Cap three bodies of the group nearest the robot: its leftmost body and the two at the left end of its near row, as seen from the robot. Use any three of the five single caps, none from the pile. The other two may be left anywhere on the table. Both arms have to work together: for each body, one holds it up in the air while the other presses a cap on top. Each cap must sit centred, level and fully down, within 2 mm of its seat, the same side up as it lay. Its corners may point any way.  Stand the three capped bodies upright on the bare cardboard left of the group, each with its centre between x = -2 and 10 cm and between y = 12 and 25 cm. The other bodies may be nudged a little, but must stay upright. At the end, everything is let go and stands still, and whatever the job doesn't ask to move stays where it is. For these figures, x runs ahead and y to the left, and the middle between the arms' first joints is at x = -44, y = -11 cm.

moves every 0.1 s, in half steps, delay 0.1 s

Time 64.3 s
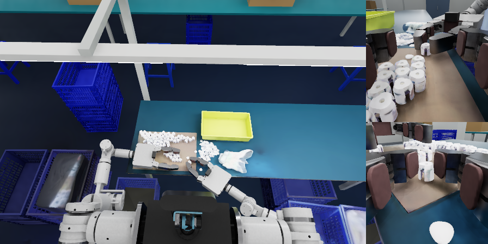C556 R507825388422509562562504578027e653791269 L488817388599509493493504400099e385796316

hold
hold
hold
hold
hold
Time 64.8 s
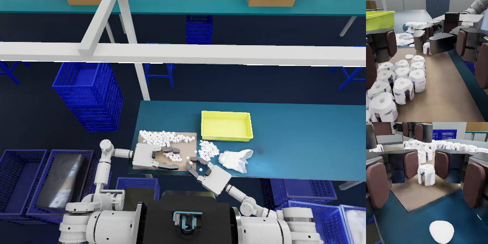C556 R507825388422509562562504578026e652791268 L488817388599509493493504400099e385796316

R500490500
R502482501
R502464501 L503500500
R500448500 L507500501
R505434504e442522435 L530500498499500494460
R505430504e450514454 L549502496499500492460
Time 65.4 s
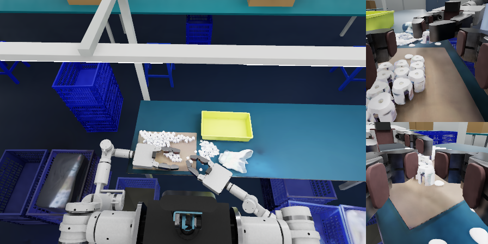C556 R507817388422509561562504578026e643796256 L490817387599508493493504400080e386796316

R498450499 L559502494498500490500
R500464503 L562502494498502490500
R500482500 L552500496498502493500
R500494500 L542496499
L533494498
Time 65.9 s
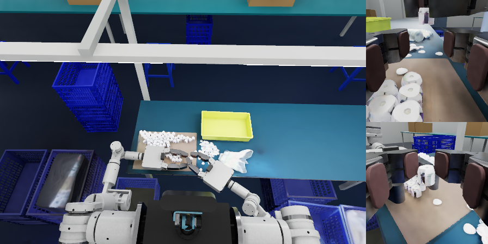C556 R507806388422509562562504578026e636798249 L504818386600501492492503400061e394797317

L524492496
L513494497
L504494498
hold
hold
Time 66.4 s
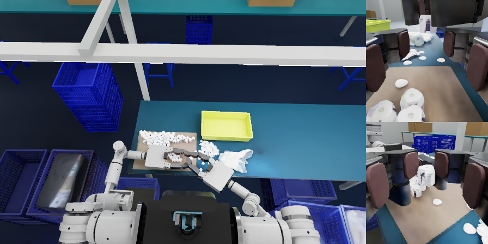C556 R507806388422509562562504578026e636798249 L508816386600501492492504400061e396797317

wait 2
Re509498508 L503500500501500498484
Re509498508 L504500498501500498484
L504500498
L507500498
L507498498
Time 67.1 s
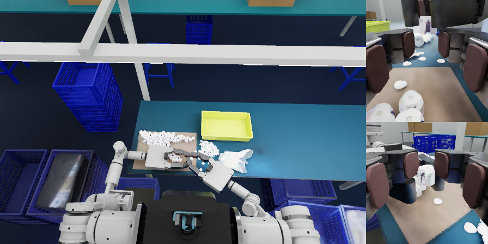C556 R507807388422509562562504578026e636797250 L509816386600500492492504400045e397797316

L507496498
L506498499
L504498498
hold
hold
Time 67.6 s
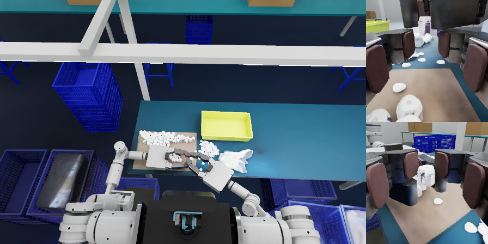C556 R507807388422509562562504578026e637797250 L510815386600501492492504400045e397798316

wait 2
Re509498508
Re509498508 L503498500
L504500498
L504500498
L503500497500500500486
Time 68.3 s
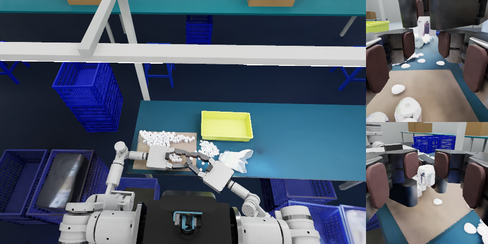C556 R507806388422509562562504578026e638797250 L511815385600500492492504400045e398798316

L501500498500500500486
hold
hold
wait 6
Re509498508 L500500500500500500494
Re509498508 L500500500500500500494
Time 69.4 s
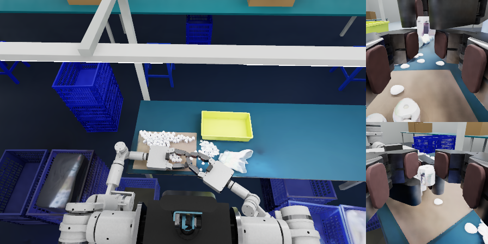C556 R507806388422509562562505578026e638797250 L511815385600500492492504400028e398798315

hold
hold
hold
hold
hold
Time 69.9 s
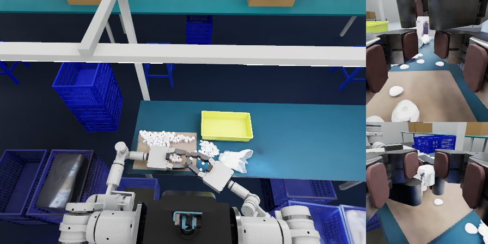C556 R507806388422509562562504578026e639797251 L511815385600500492492504400025e398798315

hold
hold
hold
R500498500500500500527
R502498501500500500527
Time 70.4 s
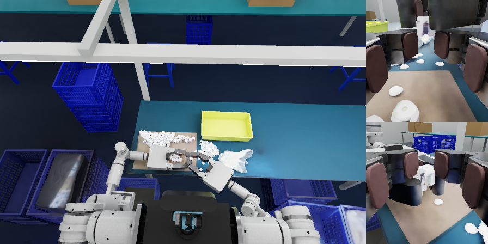C556 R507806388422509562562504578036e639797251 L511815385600500492492504400026e398798315

R500496500500500500506
R501492498
R507482495
R512474492
R531484478
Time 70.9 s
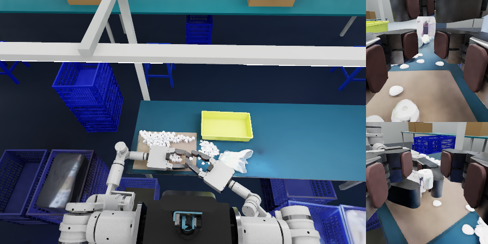C556 R508804388422509562562504578051e641796250 L511815385600500492492504400026e398798315

R543496463 L498500499
R552528455504502498540 L482500500
R563548464503510500540 L467498502
R554564472503512503522 L453498503
R546576481502512504512 L442500504
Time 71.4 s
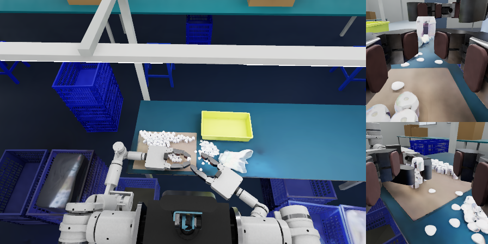C556 R521807380425505566566503575095e655786245 L507815385600500492492504400026e395798315

R524564489500508503500e520490514 L441500503
R505554494e522496536 L443498503
R500530500 L462500502
R502516501 L479500504
R500506500 L492500501
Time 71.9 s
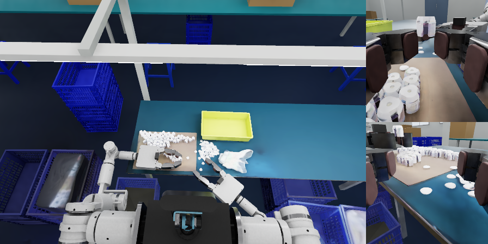C556 R526821377428503570570504572101e658784246 L494815385600500492492503400026e388797316

Le494504492
hold
hold
hold
hold
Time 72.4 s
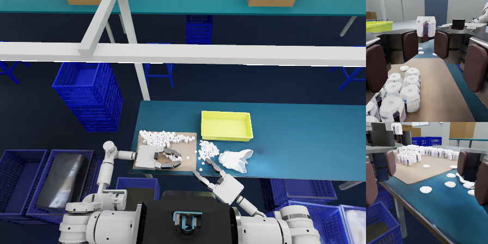C556 R526821377428503569570504572101e658784246 L493814386600500492492504400025e387796316

R500502500500500500460
R501504498500500500460
R500508497500500500476
R500512497500500500479
R500518497e512496520
R500518497e512496523
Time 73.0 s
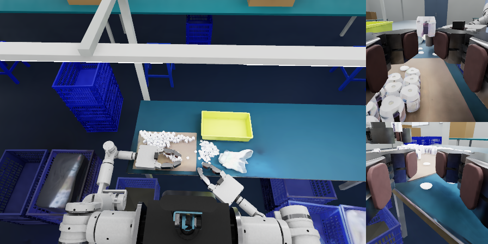C556 R526823377428503570570504572039e658784247 L493814386600500492492504400025e387796316

R501518498
R501518498
R500514500
R500510500
R500508500
